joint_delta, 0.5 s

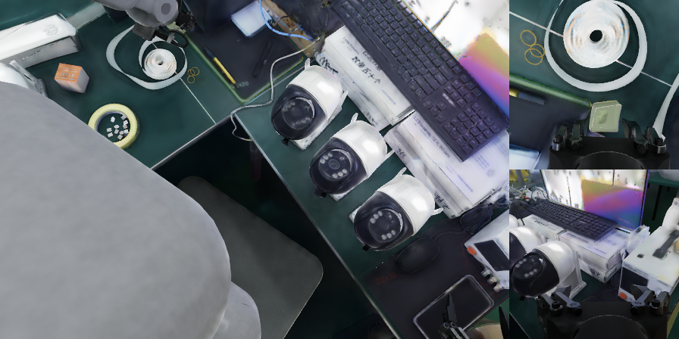R joints 84 -75 -85 116 4 -30 -80, 295 -447 218, 76 32 -57, 37 -93 -3, 89. L joints 143 48 -56 -86 42 -5 27, 518 396 23, 32 17 -93, -14 98 13, 53. Camera 104 -115 1075, 19 13 -97, 57 -82 0

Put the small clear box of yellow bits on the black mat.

L510505498510498502497460
